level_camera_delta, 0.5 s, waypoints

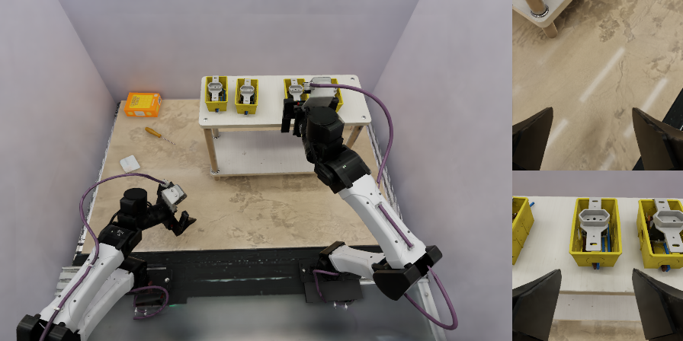R 139 575 520, -7 16 98, 100 -1 7, 77. L -205 864 351, 68 47 56, 64 0 -77, 86. Camera 983, 2 87 50, 100 -3 0

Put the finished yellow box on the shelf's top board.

R501507495496501500501 L500500500500500500501
